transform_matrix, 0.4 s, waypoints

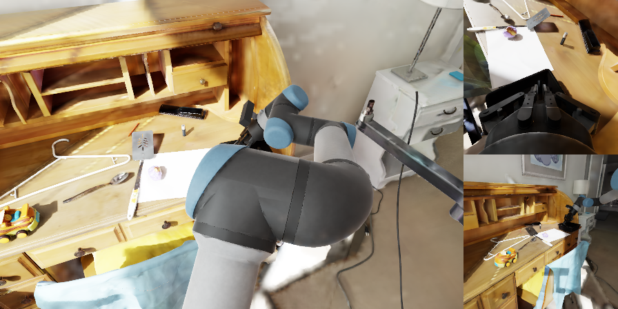R 785 -360 70, 39 43 -81, 80 -60 7, 12. Camera 126 -7 759, 64 -32 -70, -44 -90 1
matrix: 0.460 0.796 0.395 0.785 0.674 -0.602 0.428 -0.360 0.578 0.070 -0.813 0.070; gripper: 0.012

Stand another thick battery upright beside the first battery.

matrix: 0.458 0.797 0.393 0.828 0.680 -0.599 0.423 -0.271 0.572 0.074 -0.817 0.146; gripper: 0.000
